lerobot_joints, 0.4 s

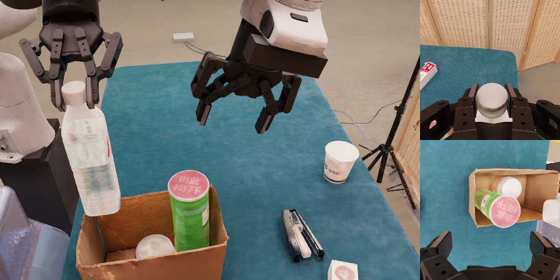R joints -4 11 20 -101 -1 93 53, 512 -111 323, -30 -4 -95, -94 -13 31, 85. L joints -36 -34 -7 -153 -75 143 49, 304 -130 390, 11 -81 -57, -99 -13 0, 29. Camera 466 -561 660, 2 77 -63, 100 -4 -1
{"right_j1.pos": -4.4, "right_j2.pos": 10.5, "right_j3.pos": 20.1, "right_j4.pos": -100.6, "right_j5.pos": -1.2, "right_j6.pos": 92.6, "right_j7.pos": 53.5, "right_grip.pos": 100, "left_j1.pos": -35.8, "left_j2.pos": -33.8, "left_j3.pos": -7.3, "left_j4.pos": -153.3, "left_j5.pos": -74.8, "left_j6.pos": 143.4, "left_j7.pos": 48.6, "left_grip.pos": 35}

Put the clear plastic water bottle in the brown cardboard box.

{"right_j1.pos": -4.3, "right_j2.pos": 10.5, "right_j3.pos": 20.0, "right_j4.pos": -100.6, "right_j5.pos": -1.2, "right_j6.pos": 92.6, "right_j7.pos": 53.5, "right_grip.pos": 100, "left_j1.pos": -36.1, "left_j2.pos": -32.8, "left_j3.pos": -7.2, "left_j4.pos": -152.7, "left_j5.pos": -75.2, "left_j6.pos": 144.0, "left_j7.pos": 49.0, "left_grip.pos": 0}
